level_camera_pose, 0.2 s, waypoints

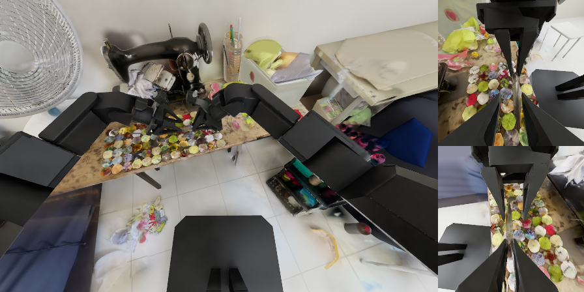R -83 406 312, -75 66 -8, -10 1 99, 12. L -141 402 314, 79 61 9, 10 2 -99, 36. Base. Camera 500, 0 87 50, 100 0 0
R479601328425566492490501599012 L465601328579561509510502401036 B500500500

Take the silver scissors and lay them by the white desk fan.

R479601328425566492490501599000 L466602328579561509510501401036
